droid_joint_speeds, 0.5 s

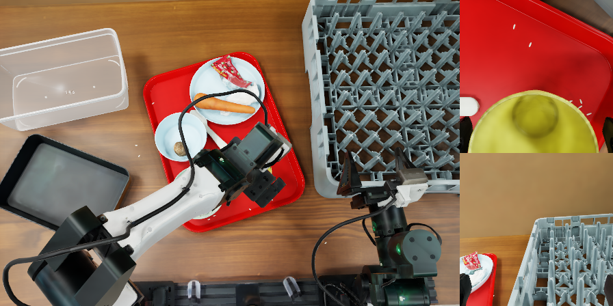R joints -1 0 2 0 -4 5, 241 -239 210, 100 8 2, 8 -99 -10, 95. L joints -46 96 60 -29 0 1, 255 -32 82, 27 -31 -91, -74 -67 0, 95. Camera 40 23 891, 30 0 -95, -3 -100 -1

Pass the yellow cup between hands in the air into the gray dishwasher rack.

[0.00, 0.00, 0.00, 0.00, 0.00, 0.00, 0.00, 0.00, 0.00, 0.00, 0.00, 0.01, 0.00, 0.04]
